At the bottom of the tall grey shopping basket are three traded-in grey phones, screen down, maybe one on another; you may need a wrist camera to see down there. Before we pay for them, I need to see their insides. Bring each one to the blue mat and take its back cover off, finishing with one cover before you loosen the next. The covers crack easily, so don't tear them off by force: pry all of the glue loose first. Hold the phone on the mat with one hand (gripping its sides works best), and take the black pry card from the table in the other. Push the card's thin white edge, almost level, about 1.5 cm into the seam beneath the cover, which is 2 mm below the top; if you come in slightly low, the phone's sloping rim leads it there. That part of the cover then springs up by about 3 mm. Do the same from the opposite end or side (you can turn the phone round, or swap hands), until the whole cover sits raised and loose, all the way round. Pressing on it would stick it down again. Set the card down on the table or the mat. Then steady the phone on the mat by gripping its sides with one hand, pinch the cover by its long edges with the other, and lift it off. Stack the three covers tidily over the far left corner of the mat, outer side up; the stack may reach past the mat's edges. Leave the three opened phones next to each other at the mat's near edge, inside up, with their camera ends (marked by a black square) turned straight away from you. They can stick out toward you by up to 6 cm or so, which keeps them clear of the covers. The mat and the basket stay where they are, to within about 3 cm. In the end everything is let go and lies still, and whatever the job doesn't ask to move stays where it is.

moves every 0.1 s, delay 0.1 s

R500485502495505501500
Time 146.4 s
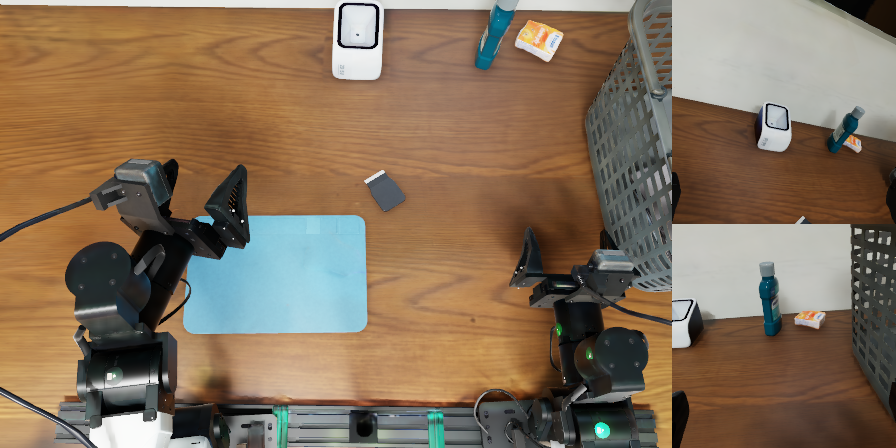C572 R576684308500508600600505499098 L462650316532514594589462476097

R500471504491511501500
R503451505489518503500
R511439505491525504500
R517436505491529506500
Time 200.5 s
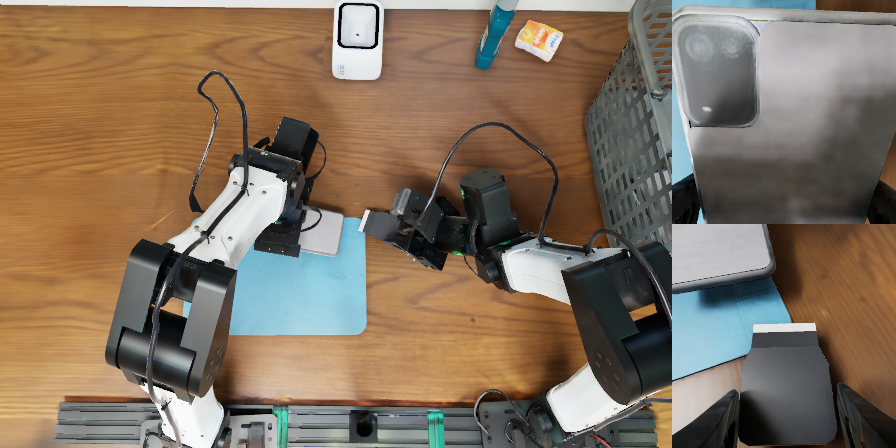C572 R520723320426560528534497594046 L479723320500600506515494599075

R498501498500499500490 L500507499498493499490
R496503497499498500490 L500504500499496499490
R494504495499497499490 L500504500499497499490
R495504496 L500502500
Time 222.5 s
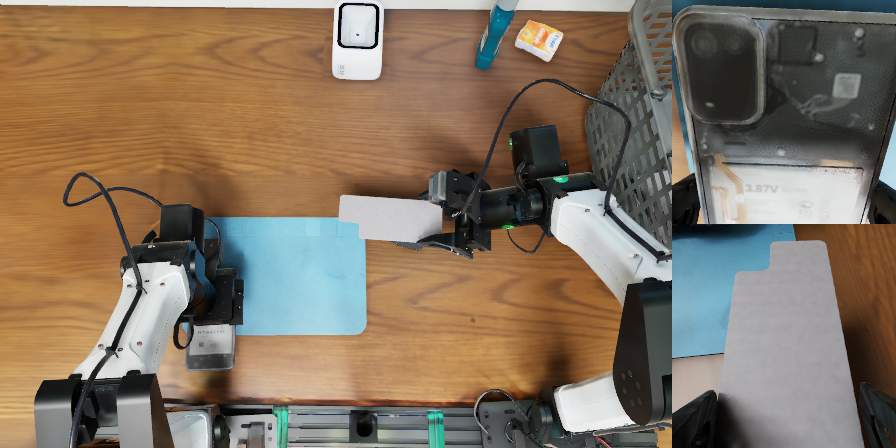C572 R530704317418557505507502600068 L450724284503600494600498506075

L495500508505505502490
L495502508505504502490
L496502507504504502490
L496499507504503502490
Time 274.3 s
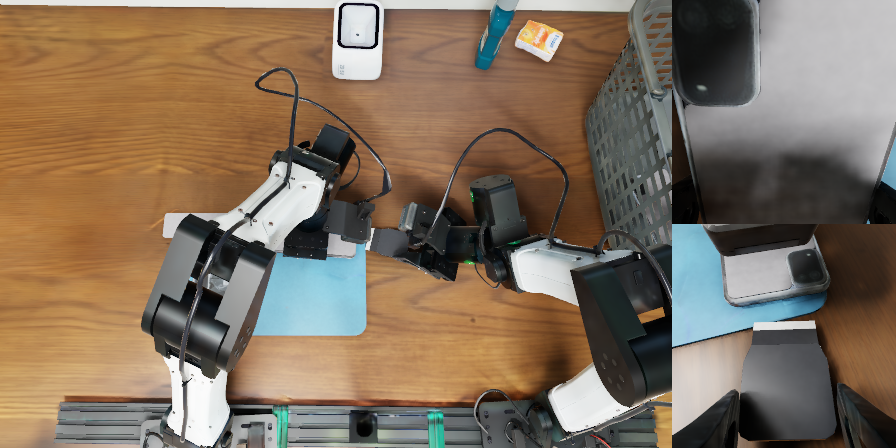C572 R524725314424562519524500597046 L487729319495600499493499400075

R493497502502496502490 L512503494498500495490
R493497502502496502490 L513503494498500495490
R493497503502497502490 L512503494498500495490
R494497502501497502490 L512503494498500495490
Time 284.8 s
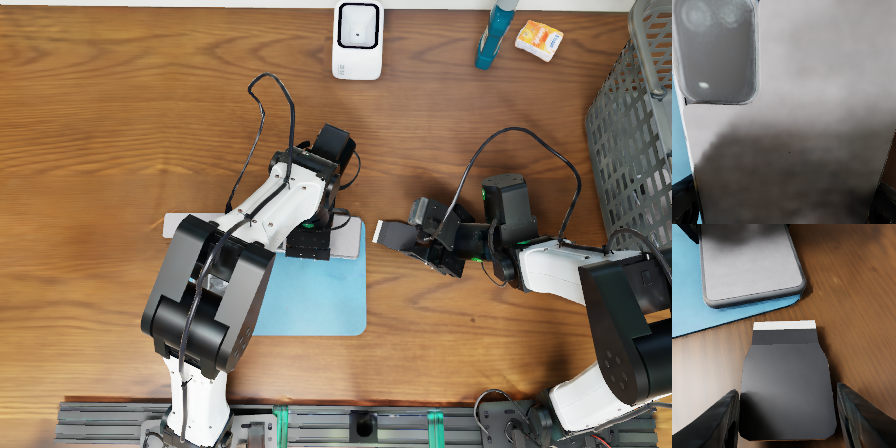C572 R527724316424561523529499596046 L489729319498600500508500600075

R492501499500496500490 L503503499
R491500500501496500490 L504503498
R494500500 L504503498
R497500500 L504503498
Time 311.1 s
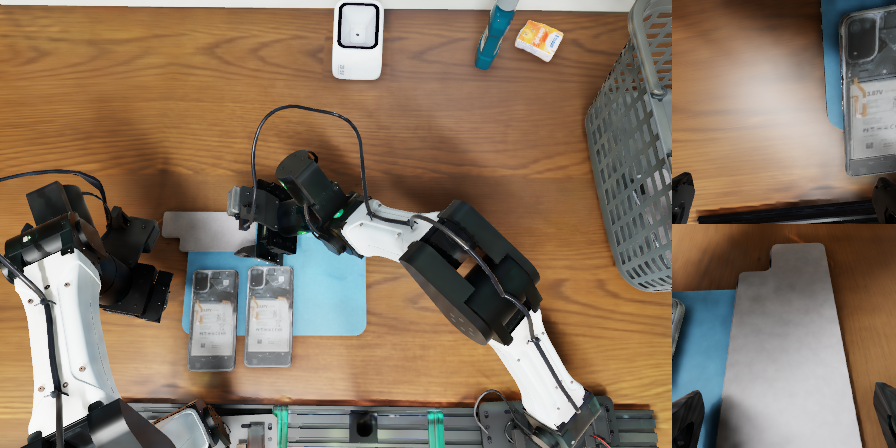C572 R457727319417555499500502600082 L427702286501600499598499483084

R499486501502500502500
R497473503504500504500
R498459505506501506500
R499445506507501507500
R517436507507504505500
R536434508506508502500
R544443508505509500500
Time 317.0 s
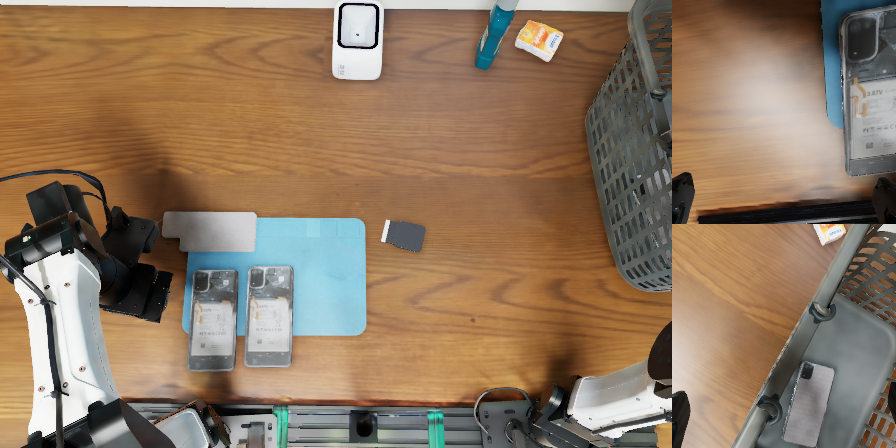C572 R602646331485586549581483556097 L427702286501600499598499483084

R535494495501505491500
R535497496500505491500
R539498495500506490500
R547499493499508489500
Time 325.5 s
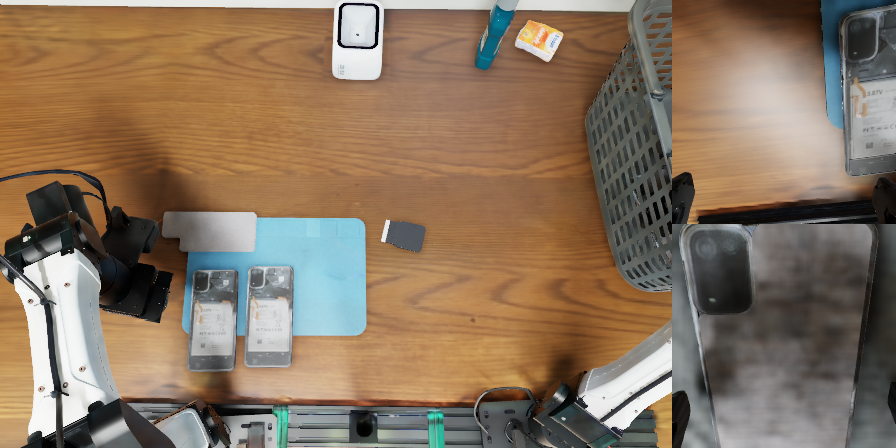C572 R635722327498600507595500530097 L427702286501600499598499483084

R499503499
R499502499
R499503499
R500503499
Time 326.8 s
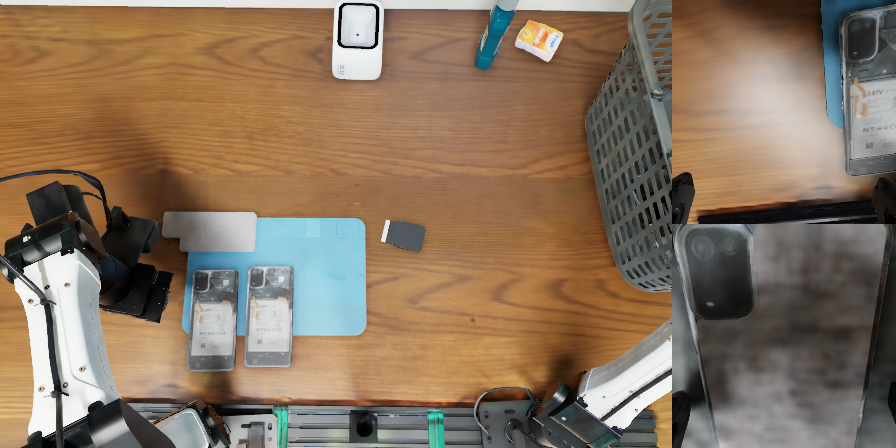C572 R635723327498600506596500530088 L427702286501600499598499483084

R498500499499500501483 L523502531500490500514
R499500500500500501487 L524502537500486500514
R499500500500500501487 L520501534501485500508
R499500500500500501487 L520501536501484500500
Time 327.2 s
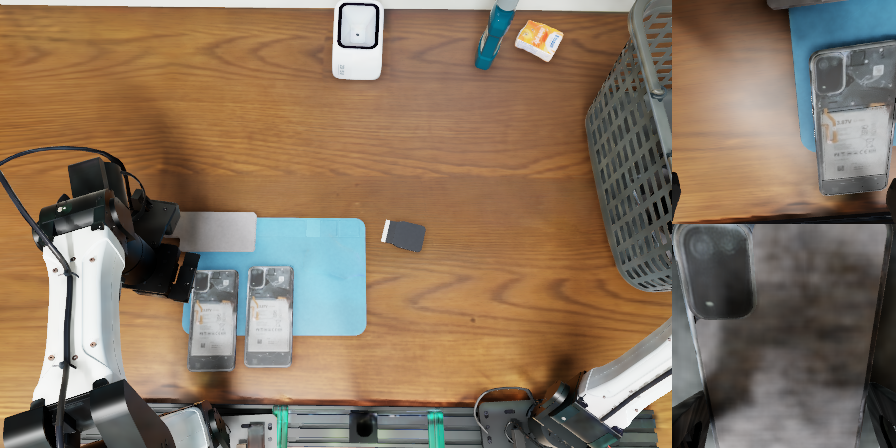C572 R635723327498600506596500530075 L434703293501600497599498487097

L522501538502484500500
R499499500 L521502536501485500500
R500490501502500499490 L520502533501485500500
R501480503504500497490 L520502533501486500500
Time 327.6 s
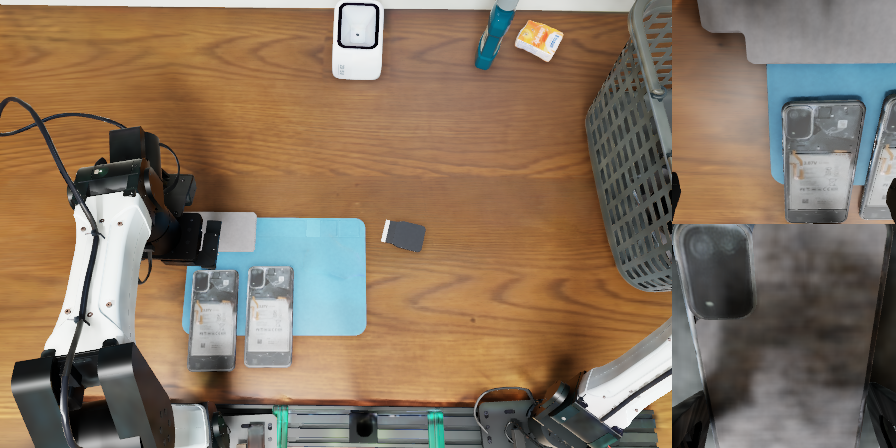C572 R635723327498600506596500530075 L441704303501600497600499498097

R502470504506499496490 L514502524501489500500
R503460506508499494490 L507502515501492500500
R503446506511498493490 L502501509501495500500
R504432507514497491490 L502500509501497500500
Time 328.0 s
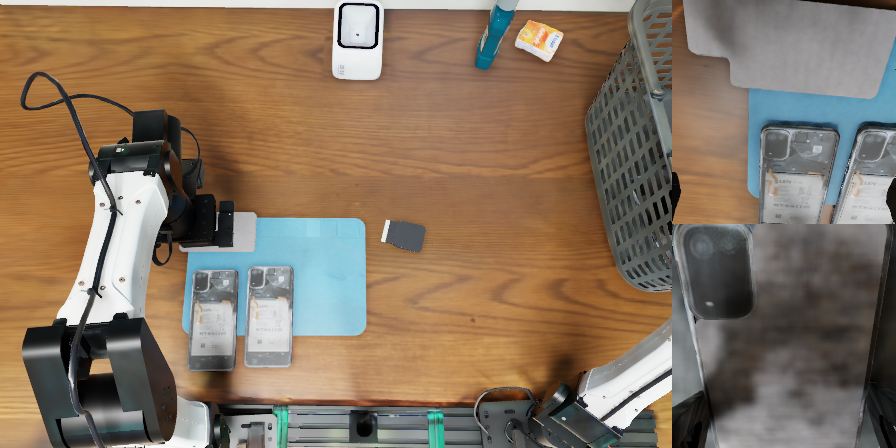C572 R635722326498600506596500530075 L445704308500600497600500507097

R504425508515497490490 L502501509
R504423509515496489490 L502501508
R504423510516495489490 L502502506
R506420511517495489490 L501501504
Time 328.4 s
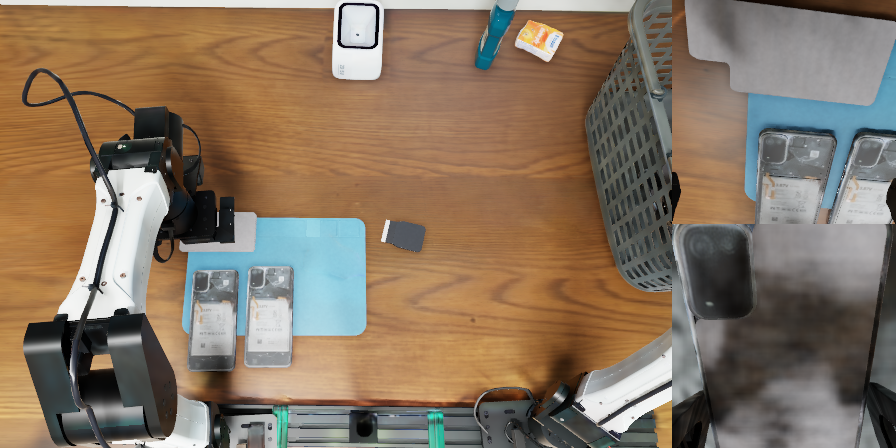C572 R634710325501599510595496530075 L445704309500600497600500509097

R506429512516495490490 L501500503
R505428512516495490490
R502427510516494490490
R501421509517494489490
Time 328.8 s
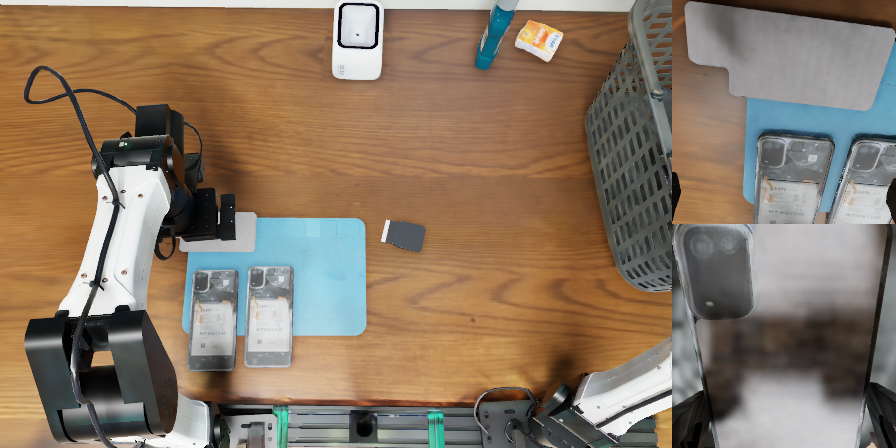C572 R634699326505599516594490532075 L445704310500600498600500509097

R502429509517495490490
R502440508515495491490
R500439506514495492490
R499431504515494491490
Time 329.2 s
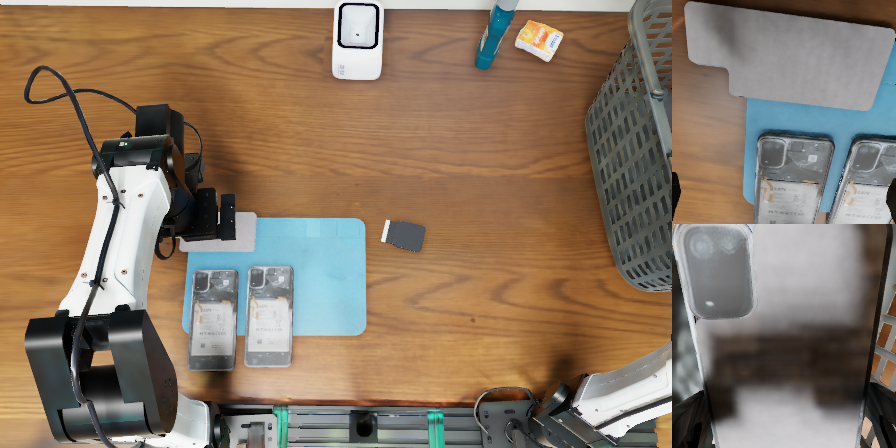C572 R634688327508597522593485535075 L445704310500600498600500509097

R500420506518494489490
R500427505517495490490
R497425503517495490490
R494424501516495490490
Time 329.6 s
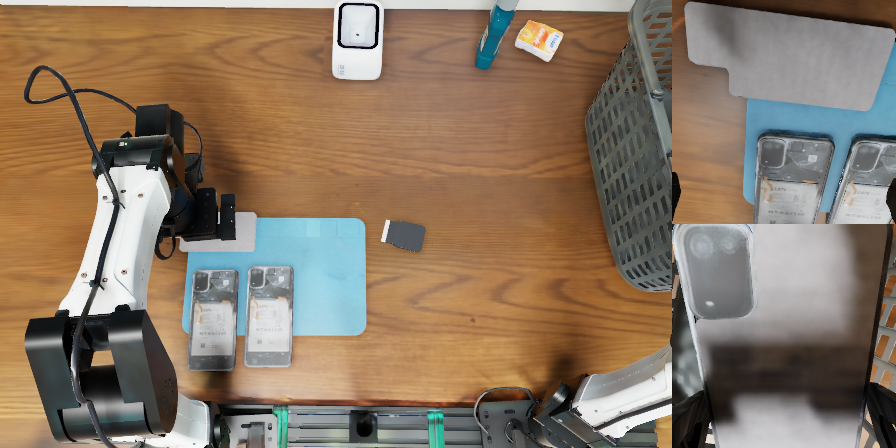C572 R634678328510596527591480537075 L445704310500600498600500509097

R493419501517494490490
R494429501517495490490
R484433502516495492490
R474436500514496495490
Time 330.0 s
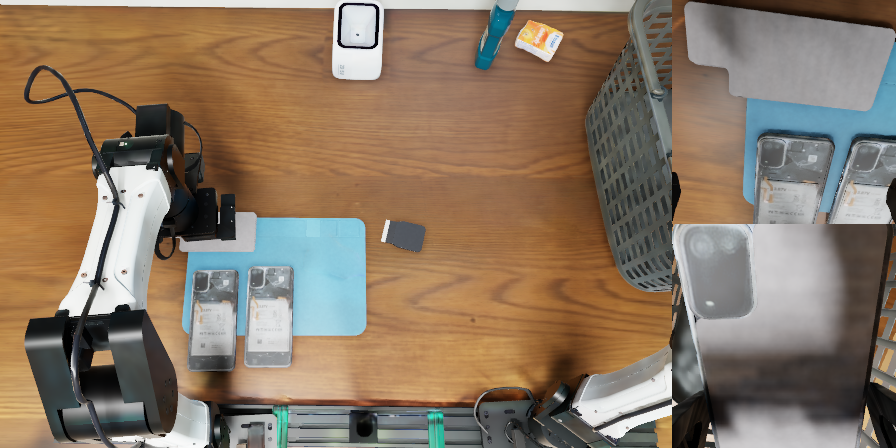C572 R634665329513593534589474538075 L445704310500600498600500509097

R469430502515497496490
R474440504515498496490
R468452505514500499490
R460462502511502502490
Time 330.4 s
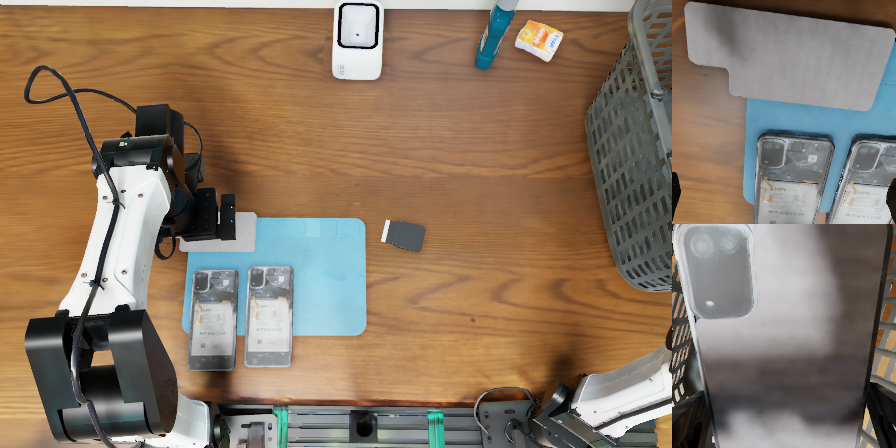C572 R628654329512592538588472538075 L445704310500600498600500509097

R450460502511503503490
R461458500512503501490
R463458497513504501490
R460460495512506502490
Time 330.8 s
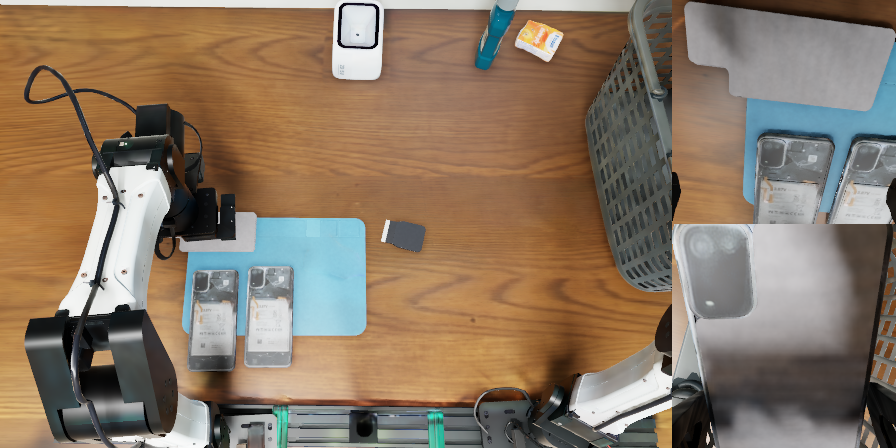C572 R616653332506593537591479537075 L445704310500600498600500509097

R451463496511506504490
R462465494511505503490
R465467493511507503490
R462470493510507504490
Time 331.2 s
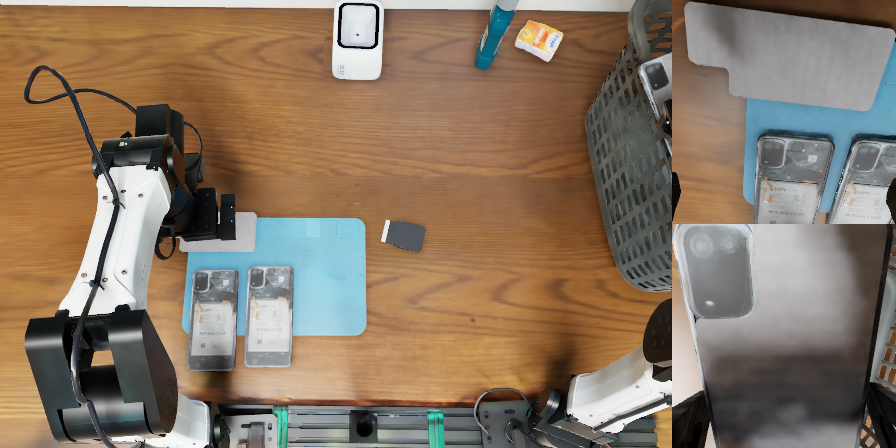C572 R603651334502592538593484533075 L445704310500600498600500509097

R453472493509507505490
R464473492509506504490
R466476490509507504490
R464478489508508504490
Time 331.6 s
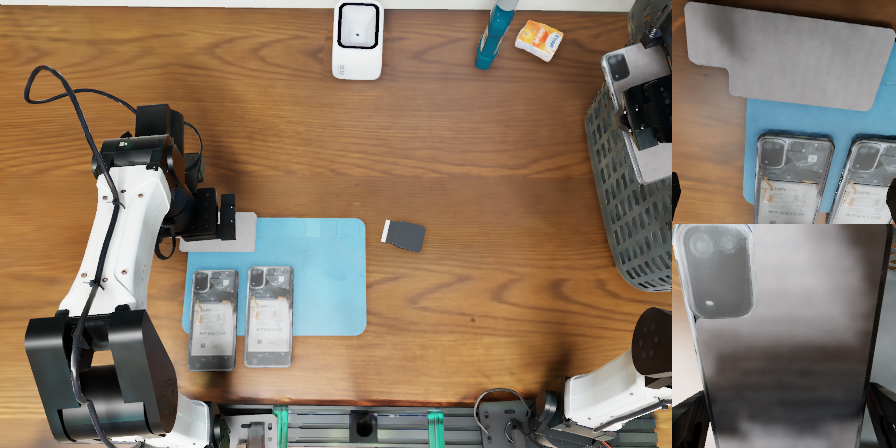C572 R591650335498592538595490530075 L445704310500600498600500509097

R457479491509507505490
R468477492510506504490
R471480490509507504490
R469483489508507503490
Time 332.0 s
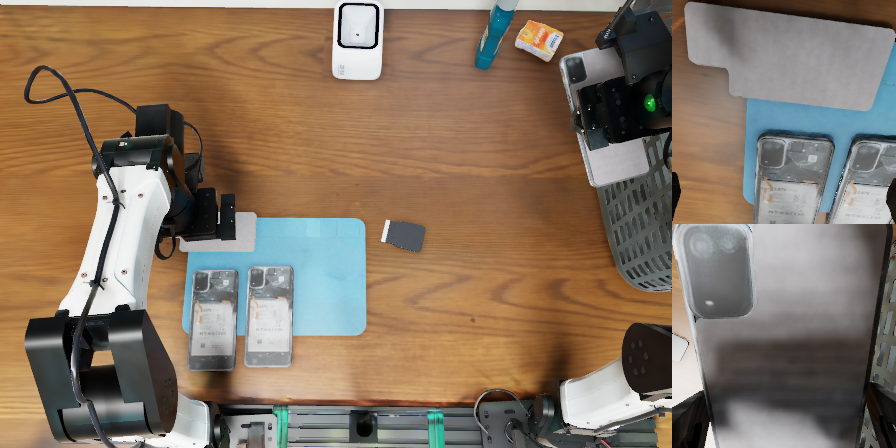C572 R578653335494593536597496525075 L445704310500600498600500509097

R462487489508506503490
R472483490508506503490
R476486489508507502490
R475489488508507501490
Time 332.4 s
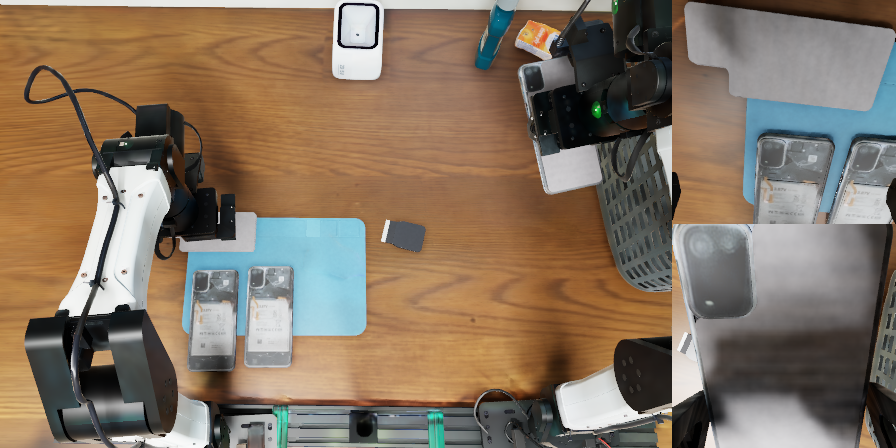C572 R567657334493594534597499523075 L445704310500600498600500509097

R469495487506505502490
R478489489507505502490
R481490489507505501490
R479493489507505500490
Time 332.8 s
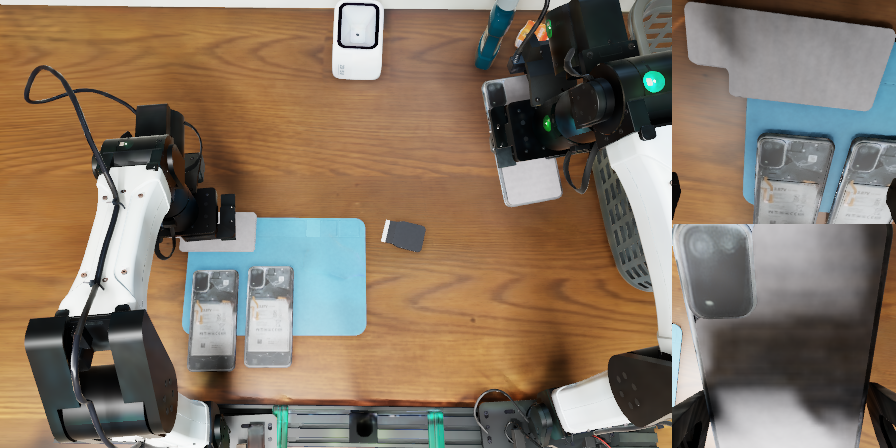C572 R556663331493595531598501519075 L445704310500600498600500509097

R473499487506504500490
R482492490507504501490
R483493491507504501490
R481496492507504501490
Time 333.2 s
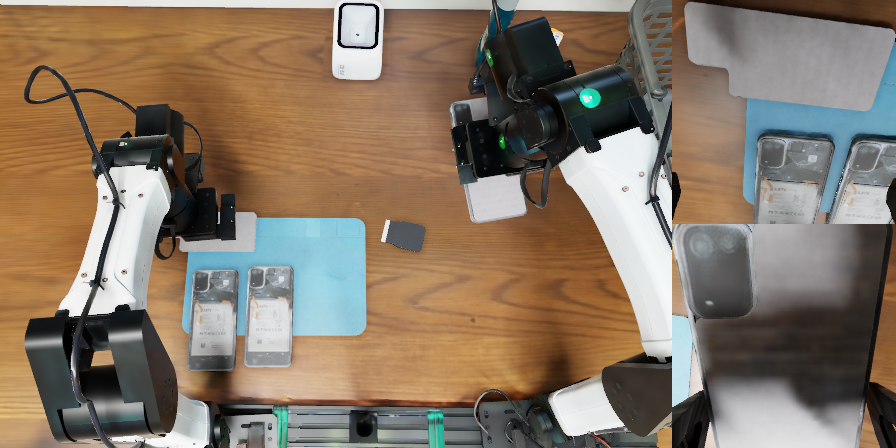C572 R547671328495596527598500518075 L445704310500600498600500509097

R474502490505504501490
R482495492505504501490
R482497495505504501490
R479504496504504501490
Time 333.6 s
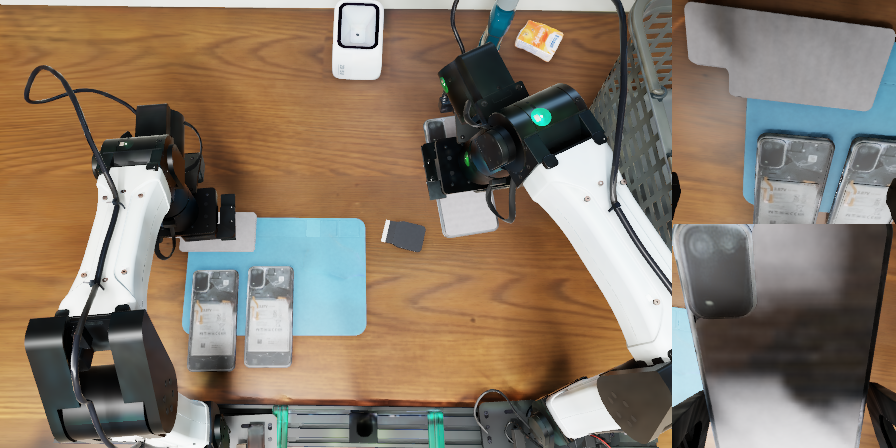C572 R539676325496597525599500516075 L445704310500600498600500509097

R473512494502503500490
R480507496502503501490
R480506497502503501490
R478506498503504501490
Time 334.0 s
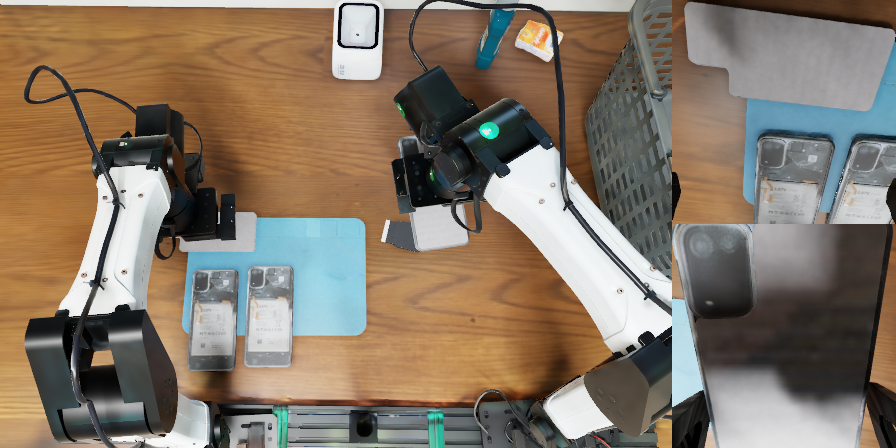C572 R531684322498598521599499515075 L445704310500600498600500509097

R471511496502503501490
R478506497502503501490
R479505497502503501490
R476506498503503502490
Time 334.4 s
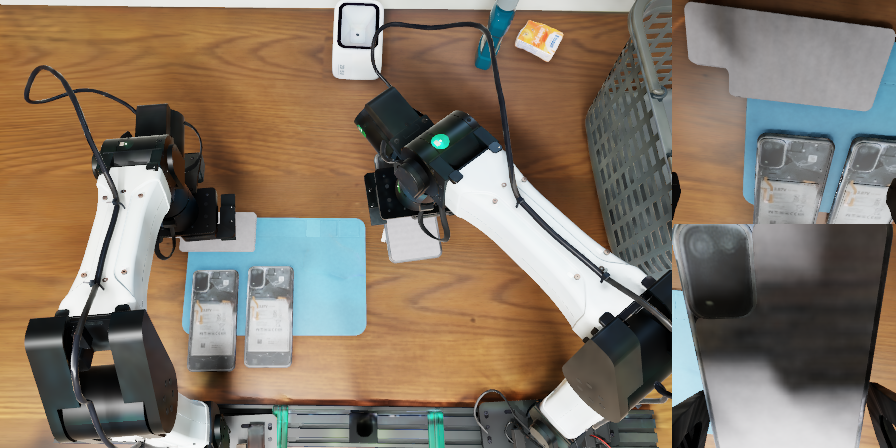C572 R524691319500599517599498514075 L445704310500600498600500509097

R469511497502502502490
R477506498502502502490
R477506498501503502490
R473505499502503503490
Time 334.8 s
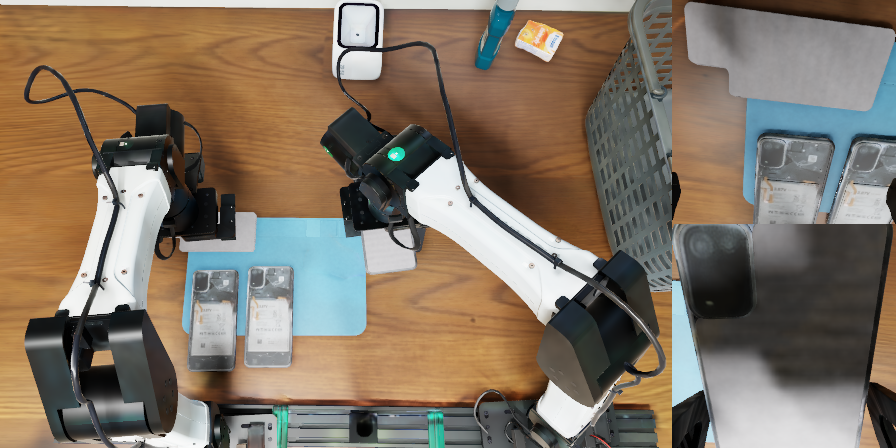C572 R516700317502599512599496512075 L445704310500600498600500509097

R465509497501502504490
R469501500502501505490
R467498502503502506490
R463497503503502507490
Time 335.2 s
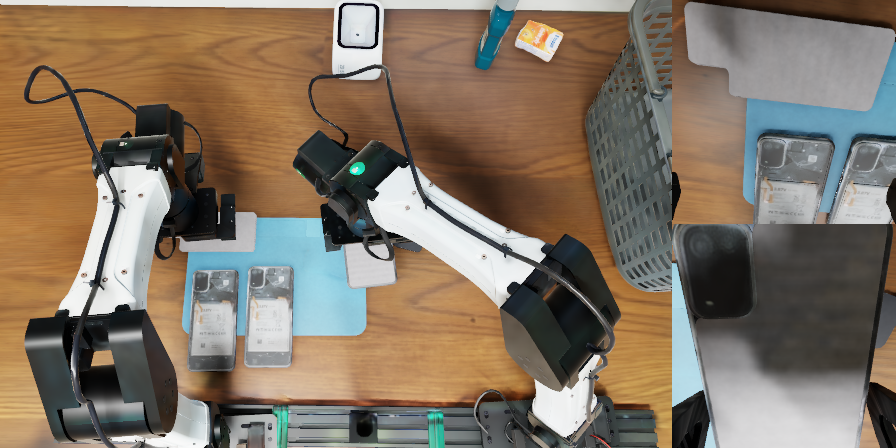C572 R509710313506600507599493511075 L445704310500600498600500509097

R458503502502502507490
R466499501501502507490
R470500502502502507490
R470500504503502507490
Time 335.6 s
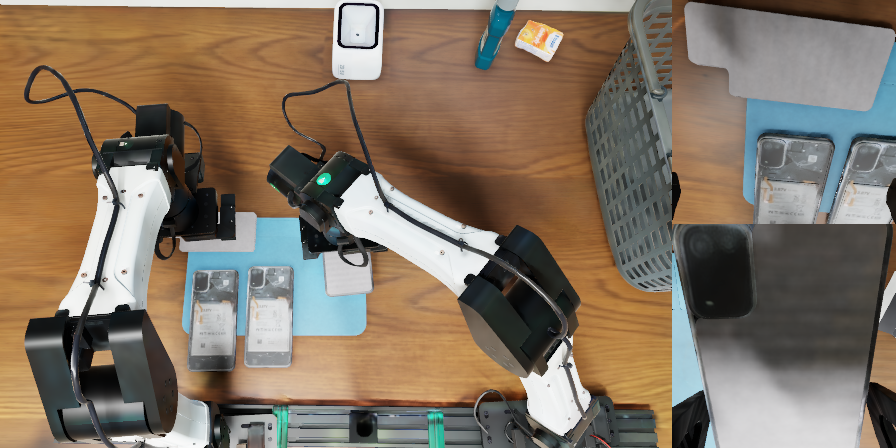C572 R502718311507600503599493509075 L445704310500600498600500509097

R473501505504501507490
R478502504503500507490
R484500505503500507490
R489501505503500505490
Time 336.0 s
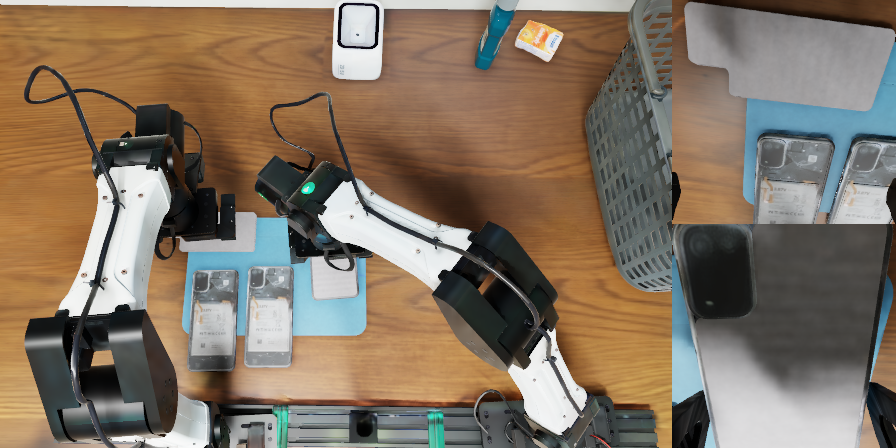C572 R496724311504600503600495508075 L445704310500600498600500509097

R493499502502500504490
R494499502502499503490
R493497502503499504490
R492496503503499504490
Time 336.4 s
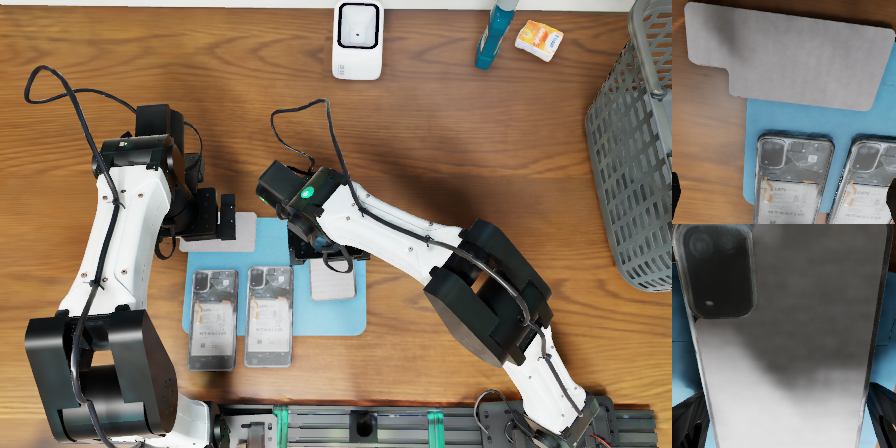C572 R496728311504600503600496507076 L445704310500600498600500509097

R494498502502499503490
R494497502502499503490
R496498500502499503490
R498500498502499503490
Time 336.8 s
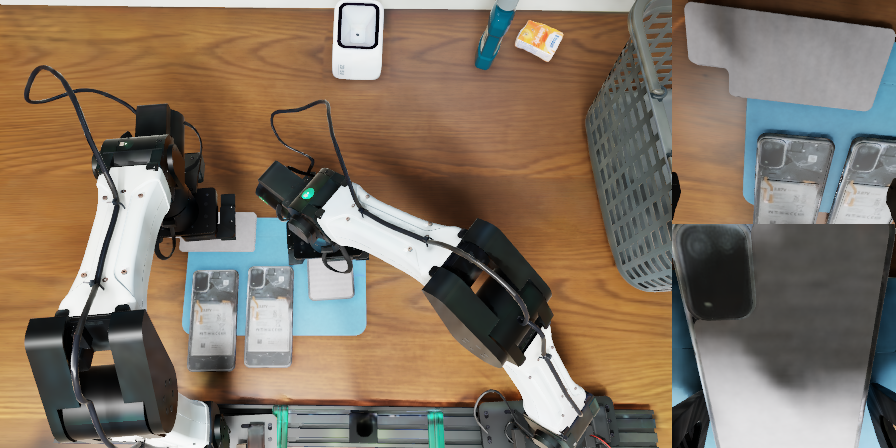C572 R495729312503600504600497507076 L445704310500600498600500509097

R500502497502499502490
R500502497
R500501497
R500501497
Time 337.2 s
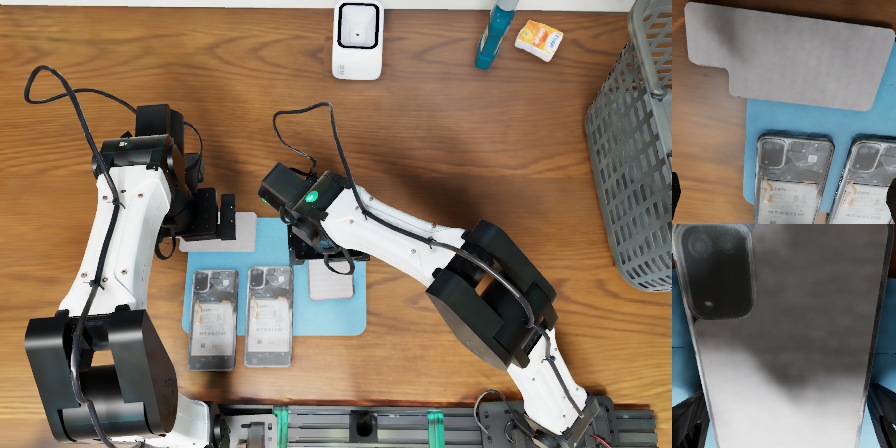C572 R495729312501600506600499507076 L445704310500600498600500509097

R500501497
R500501497
R500501497
R500501497
R500501497
R500501497500499500514
R500501497500499500514
R499501497500498501511
